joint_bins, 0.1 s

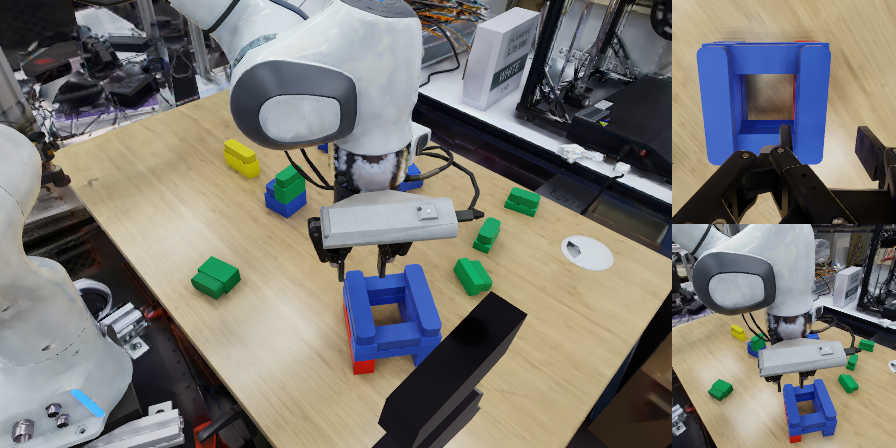R joints -20 -14 -3 -150 1 137 -88, 386 -162 166, -1 0 -100, -90 43 1, 51. Camera 138 -487 624, 40 62 -68, 84 -54 0

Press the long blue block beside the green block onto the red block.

done
